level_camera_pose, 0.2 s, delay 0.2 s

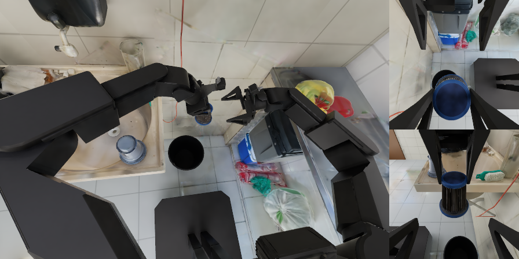R 183 480 310, -93 34 -12, -13 0 99, 92. L 102 463 299, 61 79 9, 14 0 -99, 46. Camera 623, 11 90 41, 99 -12 0
R546620327407534488487500599092 L525616325561579509514500401046

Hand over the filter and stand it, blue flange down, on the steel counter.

R534625326406532487486500599085 L525616325561579509514500401034
